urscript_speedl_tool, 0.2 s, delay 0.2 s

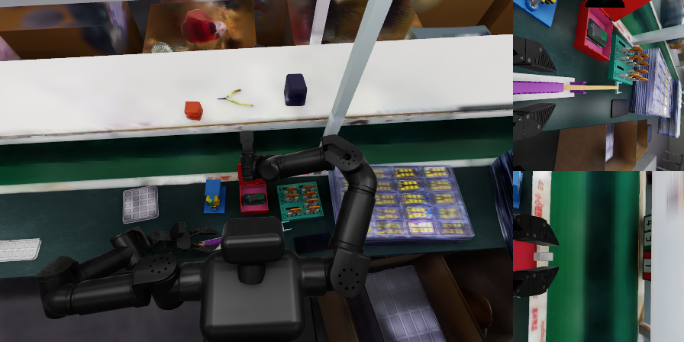R -44 1083 630, -6 81 58, 100 1 8, 33. L -192 1195 309, 82 55 18, 22 0 -98, 49. Camera 1274, -1 89 46, 100 2 0

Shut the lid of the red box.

speedl(in_tool([0.002, 0.002, 0.001, 0.01, 0.01, 0.01]), a=5) # right
rq_move(231) # right
speedl(in_tool([0.000, 0.000, 0.000, 0.00, 0.00, 0.00]), a=5) # left
rq_move(136) # left
